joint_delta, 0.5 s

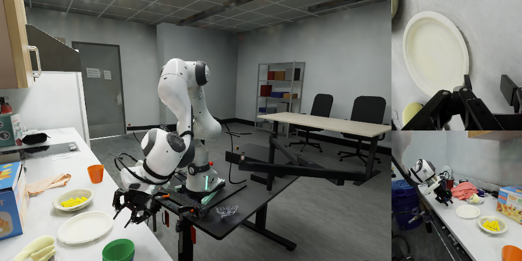R joints 15 17 13 -121 -51 127 32, 554 166 253, 29 -49 -82, -44 70 -57, 42. Camera 869 803 707, -71 -67 -22, -69 73 0

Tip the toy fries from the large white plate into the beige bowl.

R501428513513558439426546
